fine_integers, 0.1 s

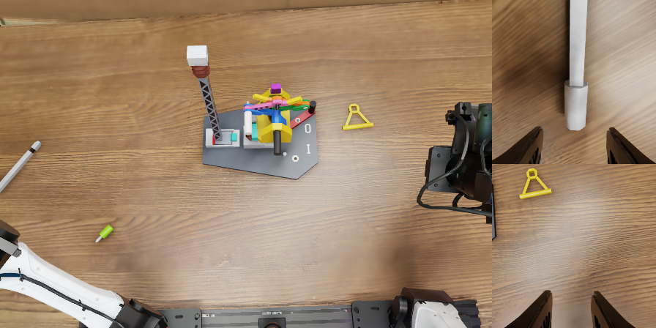R 248 -283 237, 44 -5 -90, -13 -99 0, 28. L 266 650 57, -2 3 -100, -56 -83 -1, 45. Camera 34 27 900, 33 2 -94, -4 -100 -4
24763,-28250,23659,30287,-1937,7100,2795,26595,64978,5687,-29833,9117,370,4471

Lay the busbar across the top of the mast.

24763,-28250,23658,30287,-1937,7100,2752,26094,64522,2927,-30103,9368,488,4514
